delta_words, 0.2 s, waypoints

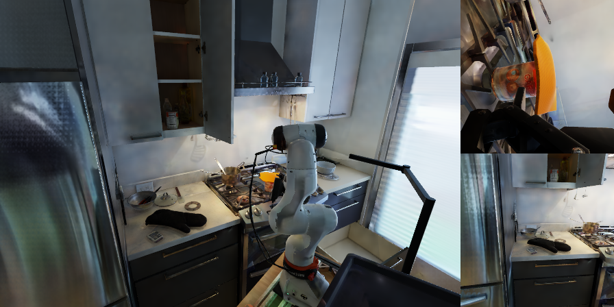R 313 675 1358, -27 17 95, 20 -95 22, 88. Camera 870, 0 33 94, 100 0 0

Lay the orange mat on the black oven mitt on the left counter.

R right 30 down 20 away 34 tipaway 4 tipright 2
